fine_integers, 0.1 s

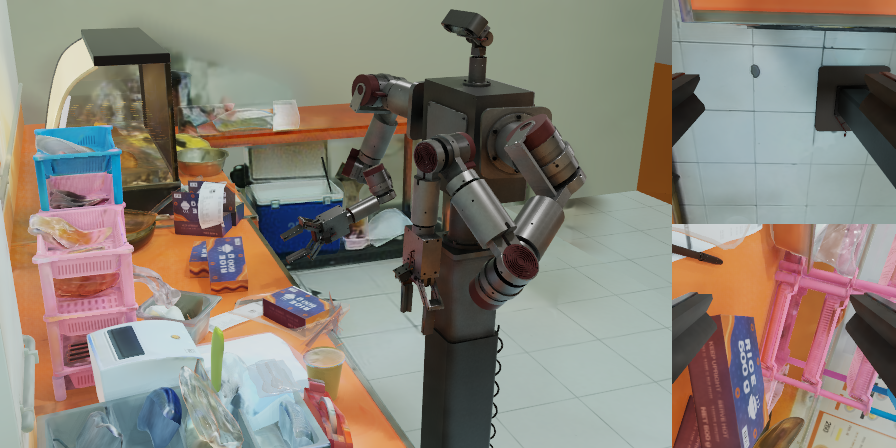R 400 -215 140, 94 17 -28, 24 25 94, 70. L 322 457 223, 2 -3 -100, 1 -100 3, 82. Camera 936 1678 932, -32 -88 -34, -94 34 0
40031,-21470,14002,11240,16541,10412,7050,32228,45694,22275,31137,165,346,8233

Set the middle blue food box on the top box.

41606,-27177,12309,11407,16330,8993,7454,32313,45413,22304,31121,155,362,8233
